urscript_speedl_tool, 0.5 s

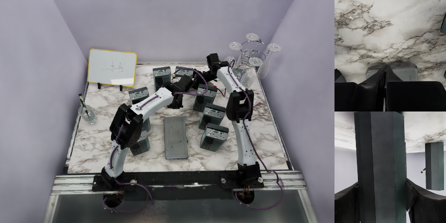R 120 848 695, -69 72 12, -19 -2 -98, 59. L 40 843 518, 0 88 48, 100 2 -6, 3. Camera 940, 1 87 50, 100 -1 0

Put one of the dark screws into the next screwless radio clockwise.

speedl(in_tool([0.000, 0.000, 0.000, 0.00, 0.00, 0.00]), a=5) # right
rq_move(121) # right
speedl(in_tool([0.088, 0.020, -0.002, -0.12, 0.59, 0.02]), a=5) # left
rq_move(255) # left
